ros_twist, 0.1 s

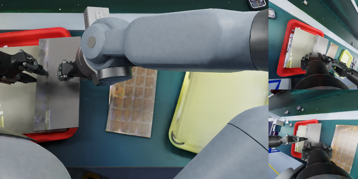R 317 53 77, 2 43 -90, 48 -80 -37, 43. L 295 128 75, 27 -32 -91, 59 -69 42, 33. Camera 75 -192 841, 33 11 -94, 34 -94 1

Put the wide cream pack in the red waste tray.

right_twist: {linear: {x: -0.035, y: 0.141, z: -0.005}, angular: {x: -0.02, y: 0.03, z: 0.20}}
right_gripper: {position: 0.042}
left_twist: {linear: {x: -0.042, y: 0.142, z: -0.004}, angular: {x: -0.01, y: 0.00, z: 0.23}}
left_gripper: {position: 0.031}
